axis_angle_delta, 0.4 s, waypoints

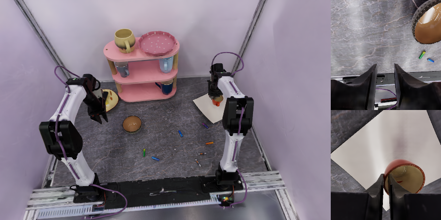R 479 -353 93, 43 -14 -89, -16 -98 8, 6. L 322 268 158, 4 -13 -99, 15 -98 14, 26. Camera -176 -25 925, 57 -3 -82, -7 -100 -1

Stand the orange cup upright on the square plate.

right position: -0.1 -0.3 0.2; rotation: -0.35 0.06 -0.93 0.5; gripper: 0.0
left position: 0.0 0.0 0.0; rotation: -0.99 -0.03 -0.14 0.1; gripper: 2.6
